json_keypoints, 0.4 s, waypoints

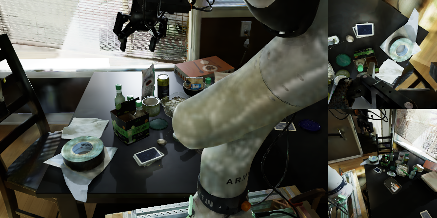R 332 156 453, 4 22 -97, -32 93 20, 88. Camera -491 229 772, 83 -15 -53, -18 -98 -1
{"arm": {"points": [327.9, 129.5, 569.5, 349.7, 106.0, 441.8, 314.7, 206.1, 463.3]}}

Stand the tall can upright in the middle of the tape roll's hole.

{"arm": {"points": [356.2, 119.1, 572.7, 378.8, 95.3, 445.2, 342.2, 195.0, 466.1]}}
